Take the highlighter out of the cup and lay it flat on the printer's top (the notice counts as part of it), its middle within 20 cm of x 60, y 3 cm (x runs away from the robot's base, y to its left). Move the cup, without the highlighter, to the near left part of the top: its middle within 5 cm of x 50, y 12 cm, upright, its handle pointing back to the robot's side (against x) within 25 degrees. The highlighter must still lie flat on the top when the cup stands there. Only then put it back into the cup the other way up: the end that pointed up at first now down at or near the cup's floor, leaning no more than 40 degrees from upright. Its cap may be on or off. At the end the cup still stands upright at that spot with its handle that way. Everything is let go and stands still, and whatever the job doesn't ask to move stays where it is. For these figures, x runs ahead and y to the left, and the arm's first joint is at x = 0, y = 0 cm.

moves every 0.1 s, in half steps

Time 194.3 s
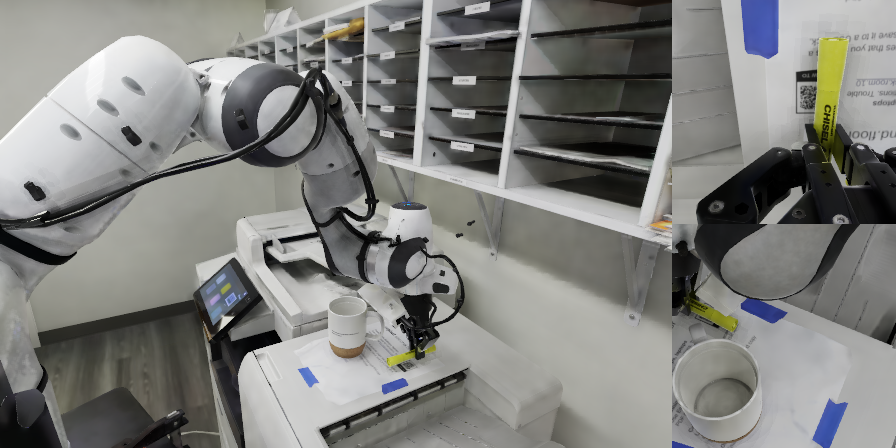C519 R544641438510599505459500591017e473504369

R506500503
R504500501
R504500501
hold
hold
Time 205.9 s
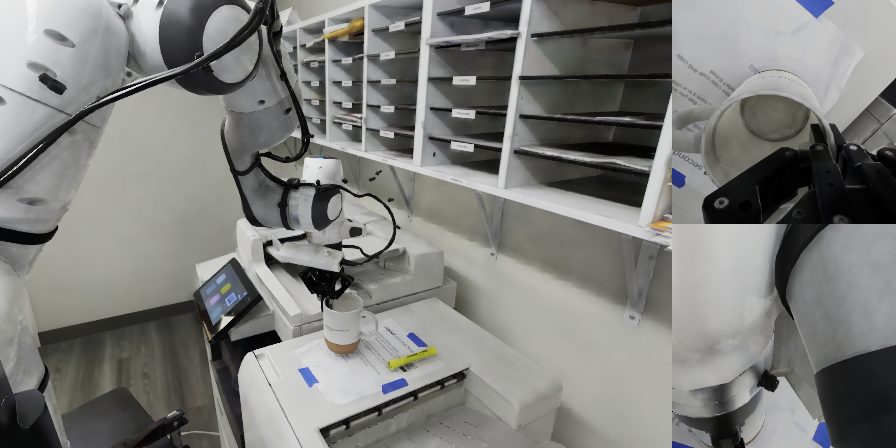C519 R493621454500600501411500545008e455484367

R474474500498554502492
R475476497498556502492
R477476497498556502492
R479476497498556502492
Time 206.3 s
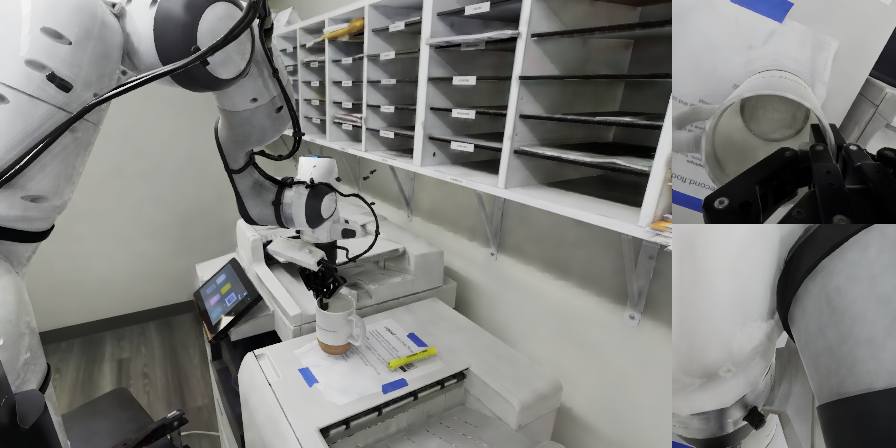C519 R491621455500600501426500568008e453483369

R479476497498556502492
R479476495498556502492
R479476495500556502492
R481476493500556502492
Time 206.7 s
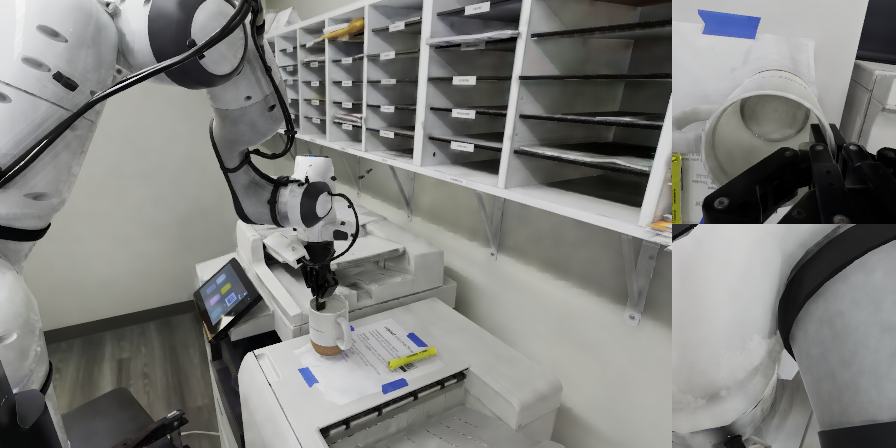C519 R489621456501600500448500585008e450483370

R481476493500556502492
R481476491500556502492
R481478491500556502492
R480478489500556502492
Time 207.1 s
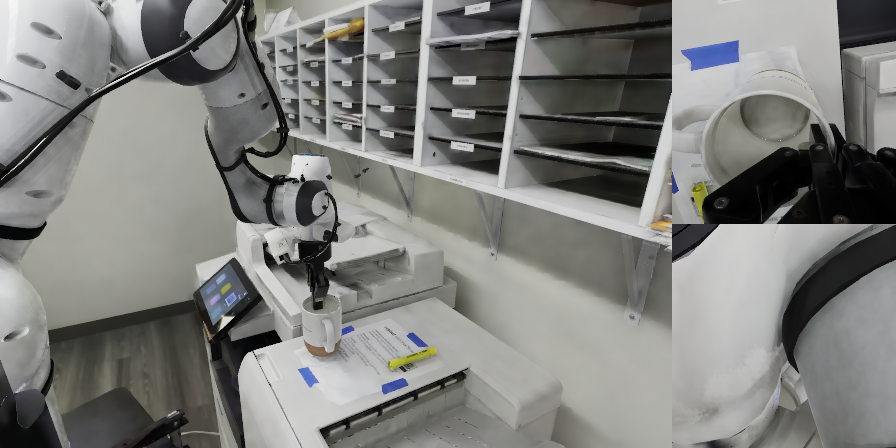C519 R488620456501600500474501596008e448482372

R480480489500556502492
R482480486502556502492
R482480484503556504492
R479480483503556504492
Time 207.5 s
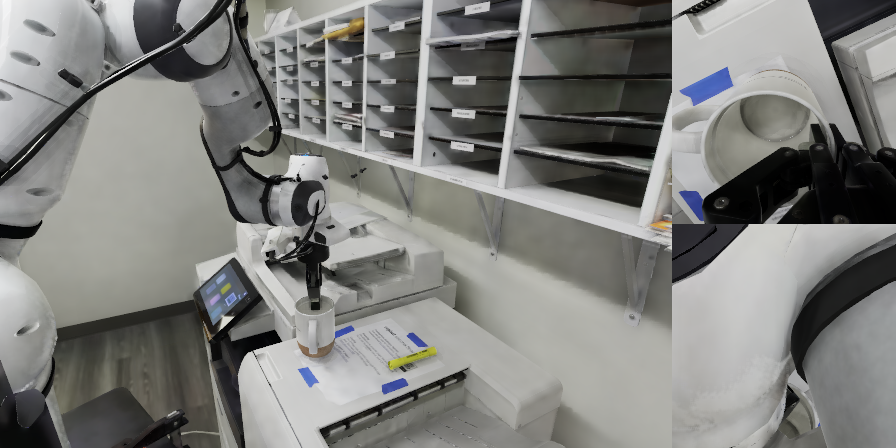C519 R487620455501600500501500600008e446482372

R479478481503556504492
R479478481502556502492
R479478479502556502492
R477480477501556504492
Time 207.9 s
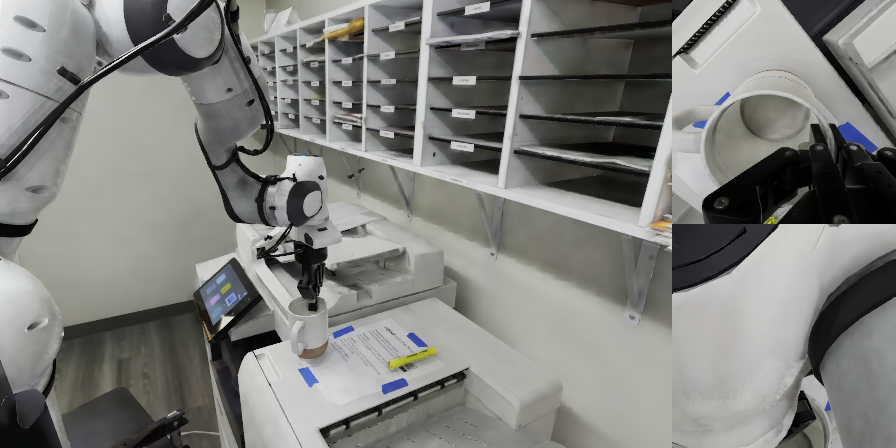C519 R486620454502600499529500596008e443481372

R476480475503556504492
R476480475503554504492
R476480475503554504492
R477484477503546504492
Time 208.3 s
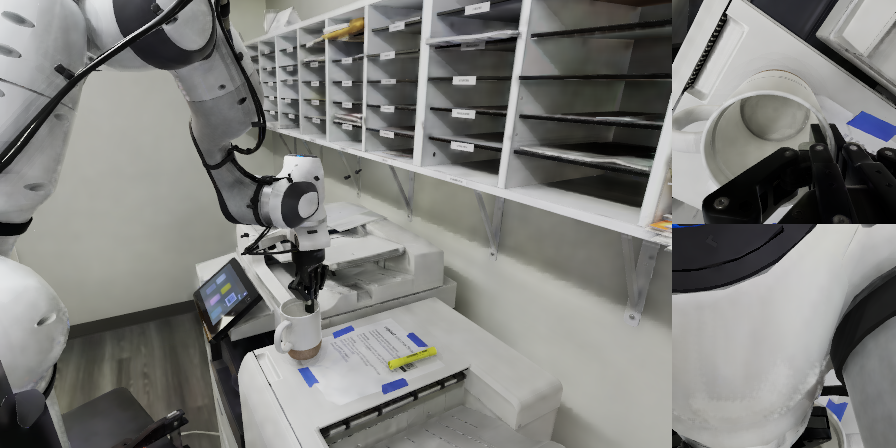C519 R484620452502600499553500585008e441479372

R477486479503538504492
R480492485503524504492
R484496486503514504492
R486500490503508504492
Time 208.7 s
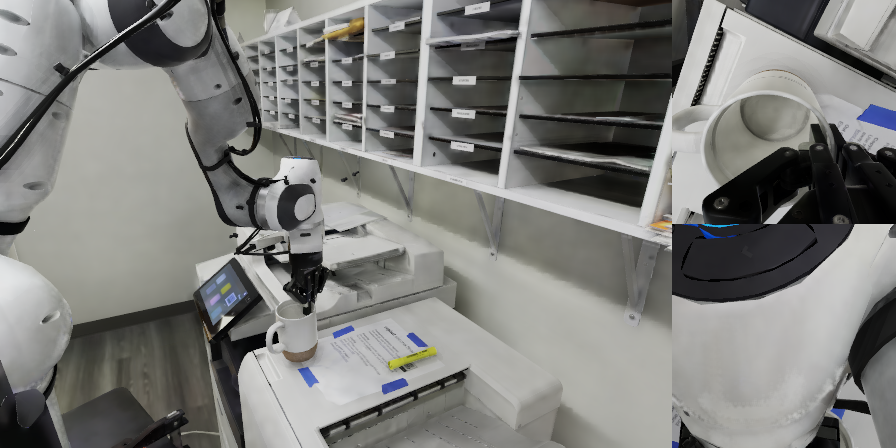C519 R483621450502600499562499578008e440479372

R487504492501506504492
R487502494501504504492
R488506498
R488508498
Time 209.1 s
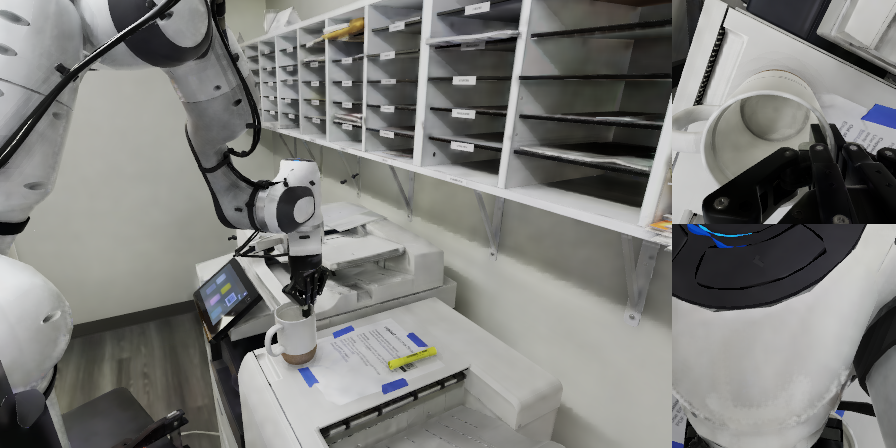C519 R483622449502600499563500578008e440479372

R490506499
R490504499
R492500499
R492496499
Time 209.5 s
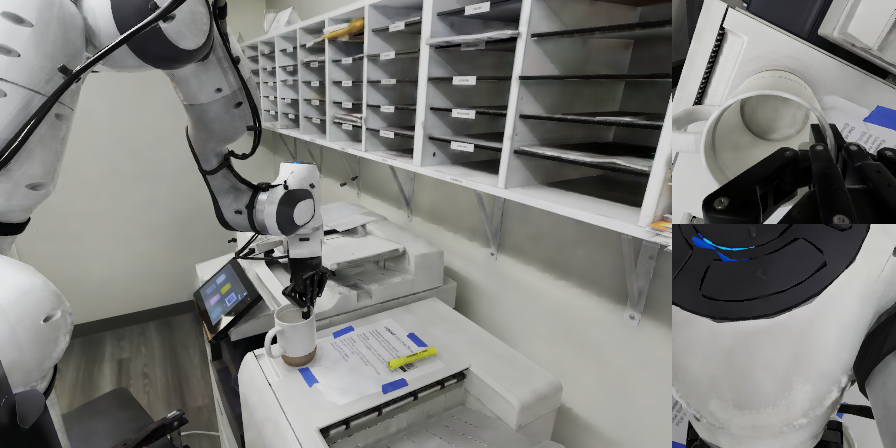C519 R483623449502600499563500578008e441480373

R492496499
R492496499
R492496499
R492496499
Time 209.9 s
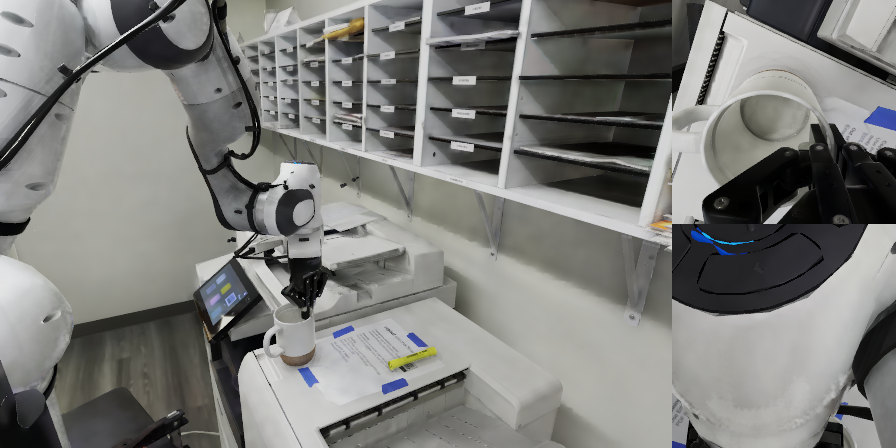C519 R482623450501600499564500577008e441480373

R494496497
R495496497
R497496496
R497496496
R497496496
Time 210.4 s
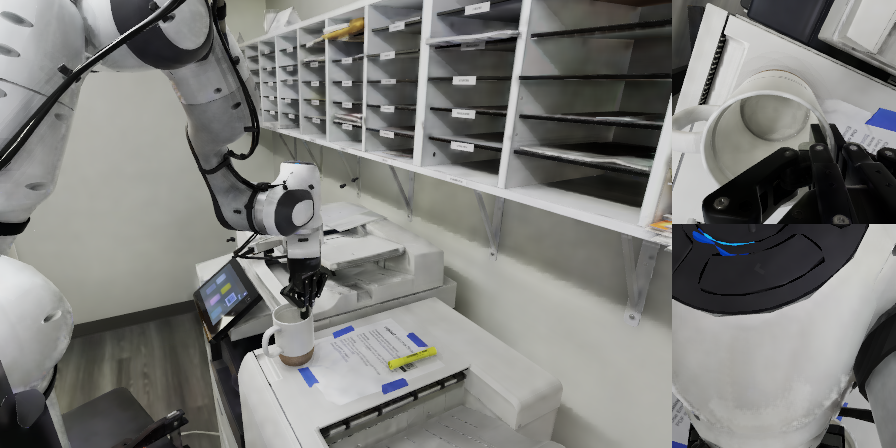C519 R482623449500600500565500576008e440480373

R500496498
R500496498
hold
hold
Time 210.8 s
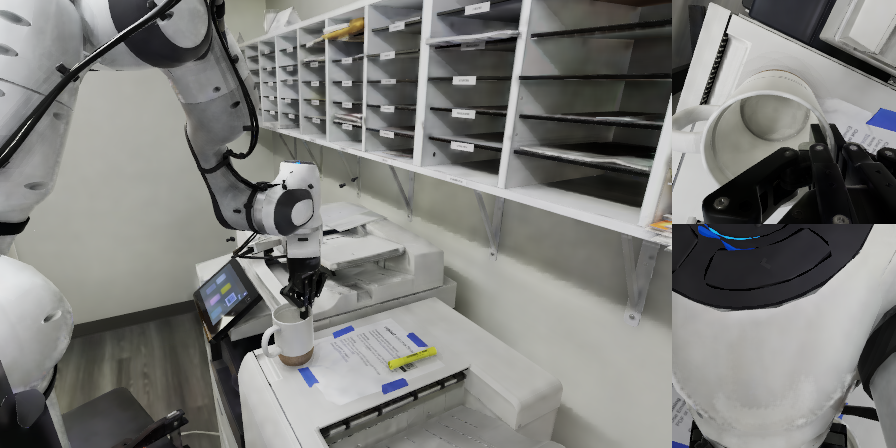C519 R481623449500600500564500577008e440479373

hold
R500500500500500500536
R500498500500500500536
R500500500500500500534
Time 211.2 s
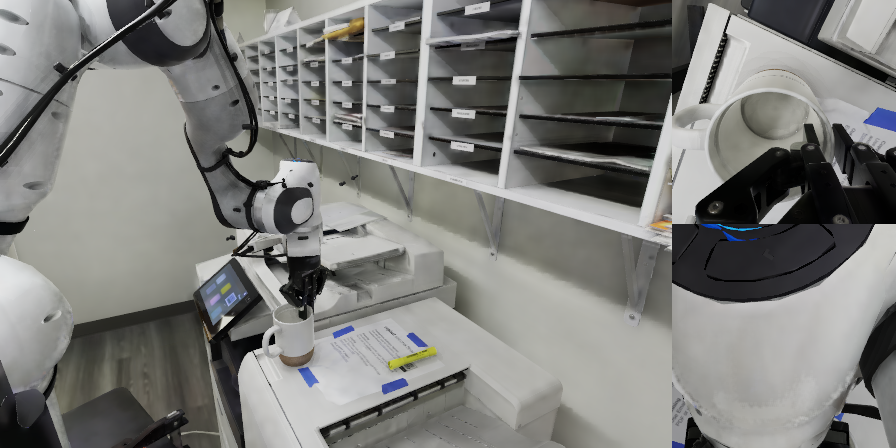C519 R482622450501600500564499577022e440479372

R500504498500500500525
R497510496498500502517
R497510496498500502508
R500508498
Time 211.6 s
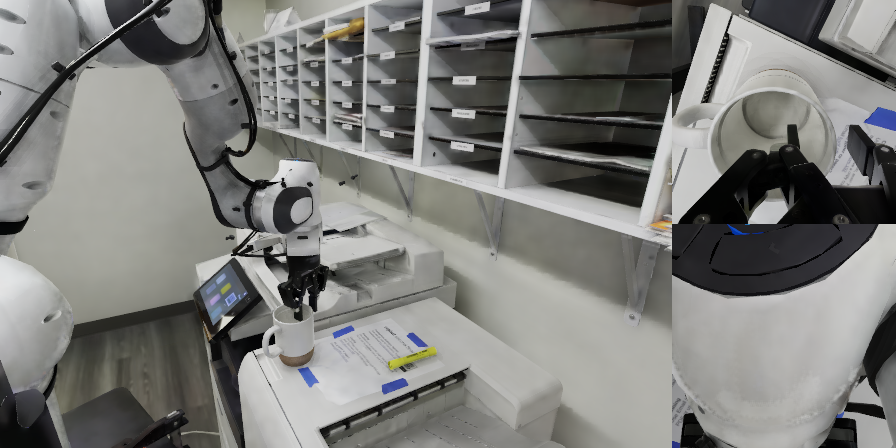C519 R481622449500600500564500577044e440479372

R502506500
R502506502
R502506502
R500506502
R501504504
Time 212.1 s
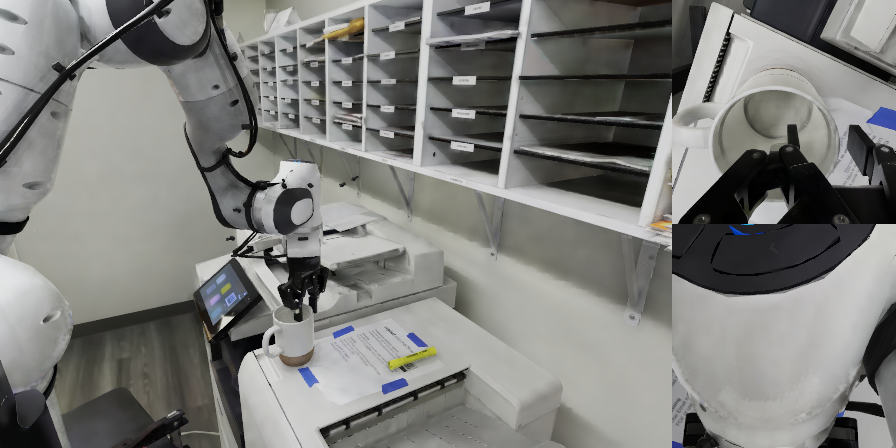C519 R481622449500600500564500577044e440479372

R501502504
R503500506
R503500506
R503500504
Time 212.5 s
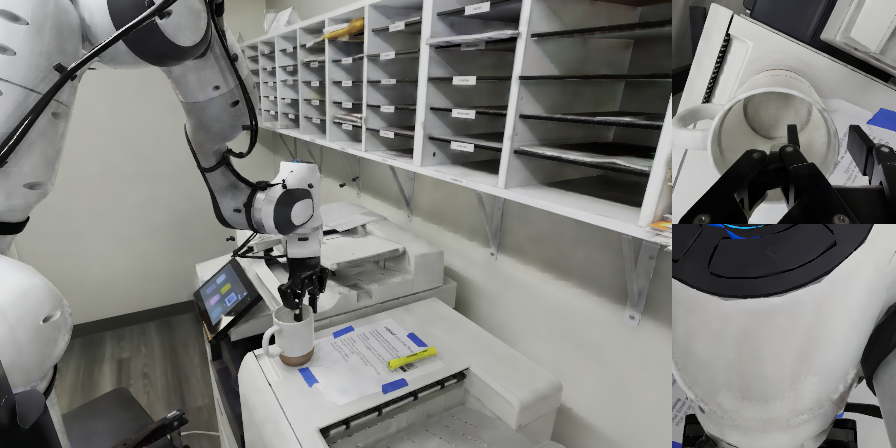C519 R481622449500600500564500577044e440479372

hold
hold
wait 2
R500466500
R500432500
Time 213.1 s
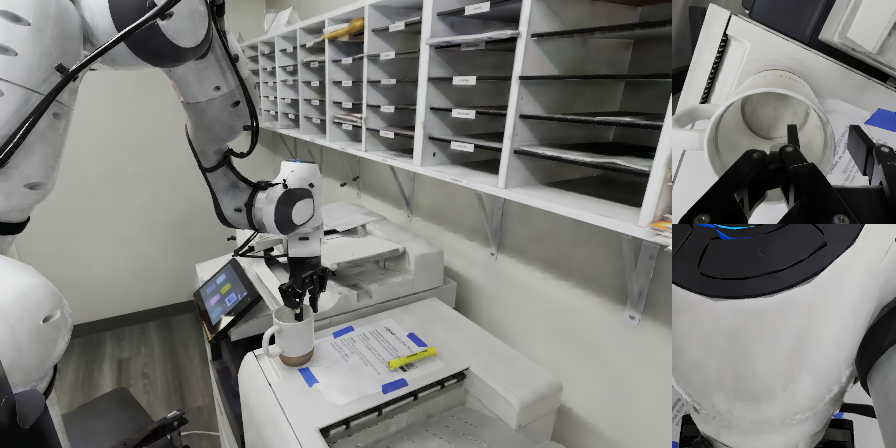C519 R482622450500600500564500577044e440479372

R512408502501486494500
R523392503503472490500
R534414499502460486500
R544442494502452482500
